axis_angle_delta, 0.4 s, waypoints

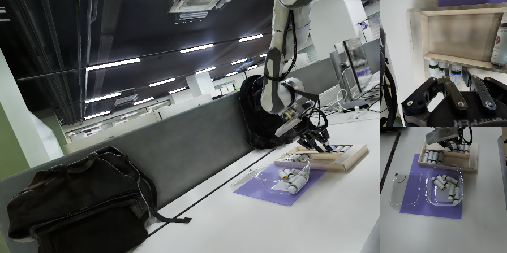R 488 -239 30, -42 1 -91, 90 -5 -42, 28. Camera 70 572 362, 85 -52 -5, -50 -79 -37

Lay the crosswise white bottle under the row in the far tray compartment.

position: 0.0 -0.1 0.0; rotation: 0.90 0.14 -0.40 0.4; gripper: 2.8
